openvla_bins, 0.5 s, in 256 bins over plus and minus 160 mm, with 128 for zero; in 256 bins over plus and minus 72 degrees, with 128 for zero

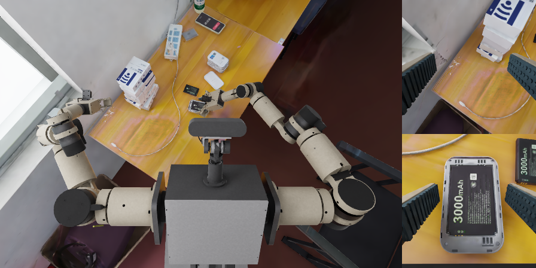R -15 -142 1285, -60 11 79, 22 -93 30, 71. L -407 -136 1006, -2 -30 95, 100 -2 1, 76. Camera 1215, 1 -30 -95

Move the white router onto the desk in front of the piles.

128 128 129 128 128 128 185 128 128 128 128 128 128 255
